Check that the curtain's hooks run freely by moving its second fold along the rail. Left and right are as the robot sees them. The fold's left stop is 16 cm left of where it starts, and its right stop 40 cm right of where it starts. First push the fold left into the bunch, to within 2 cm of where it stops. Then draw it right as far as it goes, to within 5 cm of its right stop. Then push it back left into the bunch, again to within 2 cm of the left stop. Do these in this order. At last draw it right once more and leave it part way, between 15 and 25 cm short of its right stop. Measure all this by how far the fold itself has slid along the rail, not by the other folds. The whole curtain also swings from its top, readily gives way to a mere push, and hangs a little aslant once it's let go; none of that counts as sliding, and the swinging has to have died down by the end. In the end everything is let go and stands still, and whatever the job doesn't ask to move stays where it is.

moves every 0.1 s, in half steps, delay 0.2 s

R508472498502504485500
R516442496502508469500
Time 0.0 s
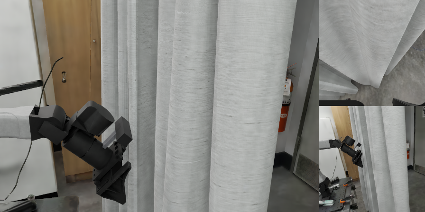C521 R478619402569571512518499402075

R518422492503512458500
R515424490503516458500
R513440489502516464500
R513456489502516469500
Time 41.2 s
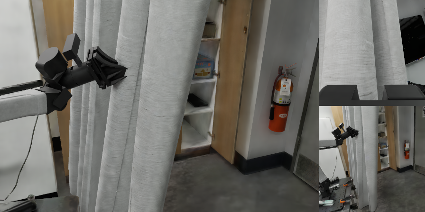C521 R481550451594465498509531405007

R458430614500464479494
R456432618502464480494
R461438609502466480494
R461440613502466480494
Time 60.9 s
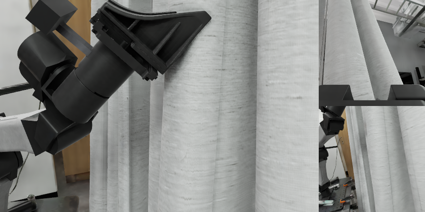C521 R513505341568427503504500400014

R548578401516516509490
R551584395517518510490
R554592393518518513490
R555598391520520514490
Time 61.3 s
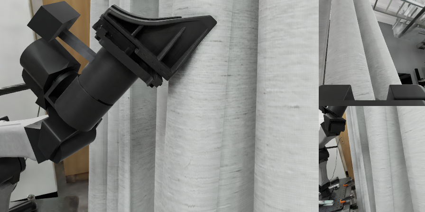C521 R514507338568427501502501400013

R552592401520518514490
R552600401520518518490
R553608404520520521490
R555616405521520524490
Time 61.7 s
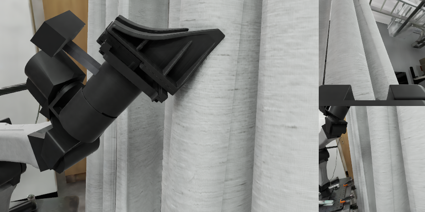C521 R516510333568427495498505400013

R551606414518518522490
R553612415518516524490
R548600424515514522490
R542588434511512520490
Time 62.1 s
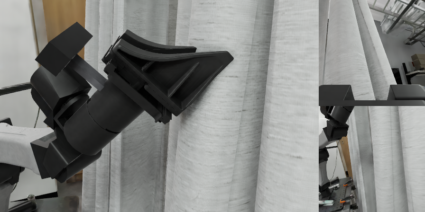C521 R518516329570430488493510401013

R537576443509508517490
R533566450508506514490
R522566482508504514490
R513570514508504514490
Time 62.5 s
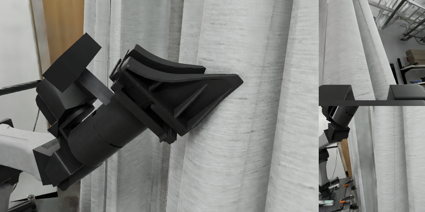C521 R519520325573433484489512401013

R506572538510502515490
R514562531508500514490
R518558533505500512490
R515552534504500509490
